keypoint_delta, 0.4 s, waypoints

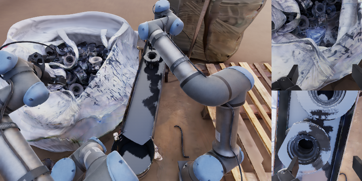R 148 585 843, 6 98 18, 100 -4 -8, 87. L -428 540 487, -3 88 48, 100 2 3, 88. Camera 1148, -2 78 63, 100 2 0

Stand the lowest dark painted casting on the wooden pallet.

R505570512533498496466501502
